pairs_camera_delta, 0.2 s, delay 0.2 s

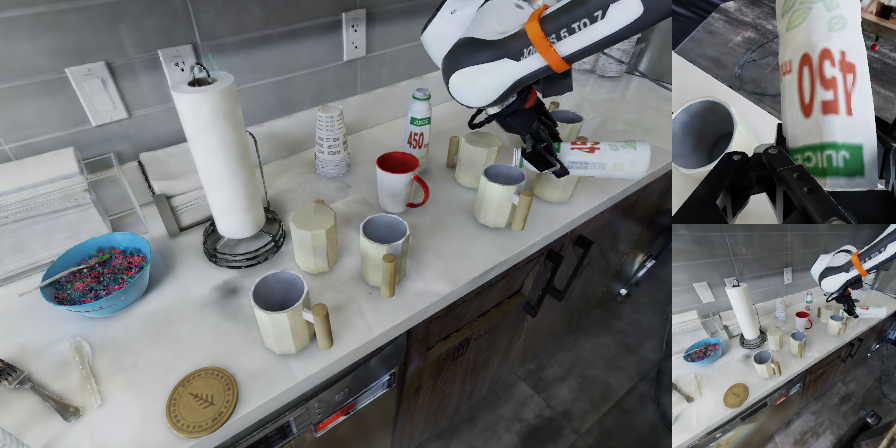R 404 -112 675, 74 59 31, -35 74 -57, 57. Camera 521, -5 -76 -65

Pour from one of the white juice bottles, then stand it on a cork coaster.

position x=+0 y=-2 z=-1 rotation rx=+0.2 ry=+0.0 rz=+0.2 grip=-39
